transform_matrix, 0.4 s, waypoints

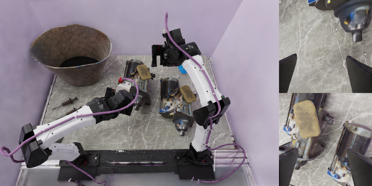R 415 -119 292, 60 25 -76, 18 -97 -17, 88. L 234 91 197, 73 -14 -67, -29 -95 -11, 88. Camera -165 20 960, 52 -3 -86, -1 -100 3
right matrix: 0.782 0.181 0.597 0.415 0.035 -0.968 0.247 -0.119 0.623 -0.172 -0.763 0.292; gripper: 0.088
left matrix: 0.617 -0.287 0.733 0.234 -0.275 -0.951 -0.141 0.091 0.737 -0.115 -0.666 0.197; gripper: 0.088

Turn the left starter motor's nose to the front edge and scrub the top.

right matrix: 0.774 0.187 0.605 0.414 0.037 -0.967 0.252 -0.118 0.632 -0.173 -0.756 0.295
left matrix: 0.617 -0.280 0.736 0.235 -0.270 -0.953 -0.137 0.093 0.739 -0.115 -0.664 0.198
